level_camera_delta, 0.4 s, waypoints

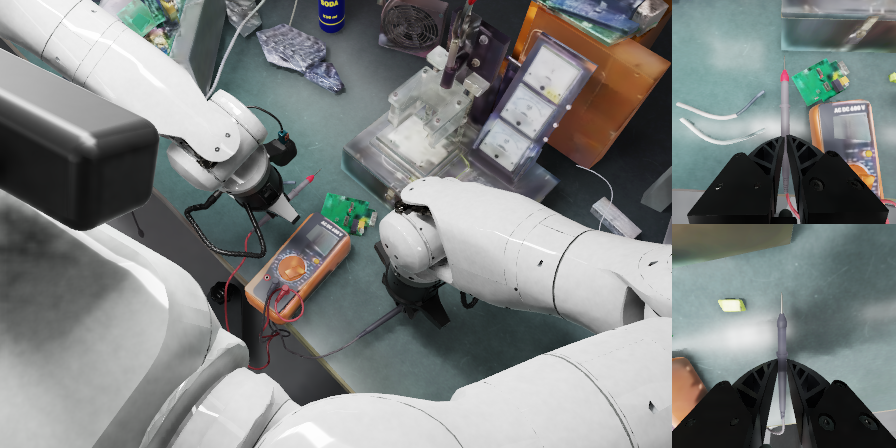R 96 823 302, -2 100 -1, 57 0 -82, 10. L -95 790 457, 17 96 22, 74 2 -68, 10. Camera 860, 0 88 48, 100 0 0

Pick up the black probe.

R497516501500500500490 L490550498500490497490
